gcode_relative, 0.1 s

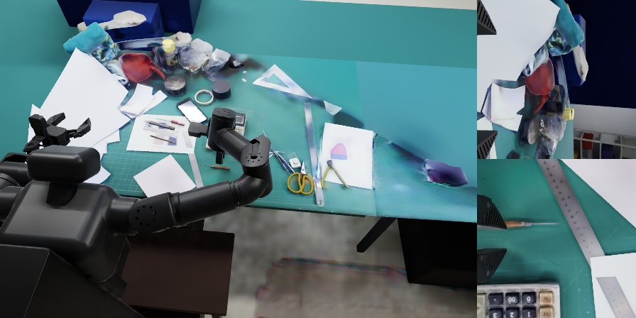R 429 -345 43, 2 7 -100, 100 -9 2, 24. L 481 223 200, 95 -17 -28, -16 -99 3, 108. Camera -351 -492 1257, 54 5 -84, 9 -100 0

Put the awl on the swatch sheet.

T1 G91 G1 X-4.2 Y-0.4 Z-1.2 A0.3 B0.4 C0.2 S23.9
